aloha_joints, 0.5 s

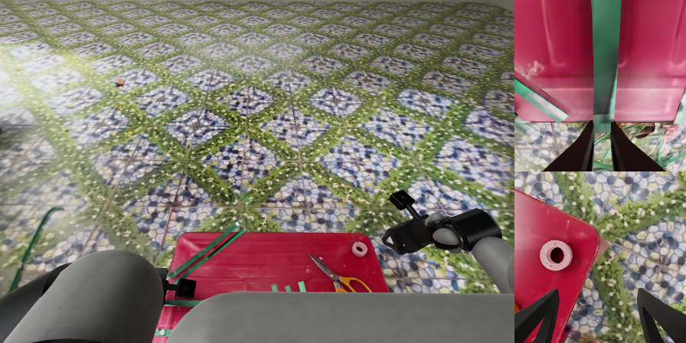R joints 23 49 10 -125 14 58 -29, 425 -317 103, 40 17 -90, 41 -91 1, 65. L joints 31 75 -9 -126 -33 25 -52, 279 320 16, 0 1 -100, -100 0 0, 13. Torso joints 505. Base. Camera 63 60 733, 69 1 -72, 1 -100 0
[0.544, 1.315, -0.162, -2.191, -0.585, 0.430, -0.913, 0.14, 0.407, 0.852, 0.177, -2.179, 0.245, 1.011, -0.508, 0.73, 0.505, 0.000, 0.000, 0.000]

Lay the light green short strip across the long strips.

[0.542, 1.313, -0.162, -2.187, -0.585, 0.427, -0.916, 0.30, 0.407, 0.852, 0.177, -2.179, 0.245, 1.011, -0.508, 0.73, 0.505, 0.000, 0.000, 0.000]
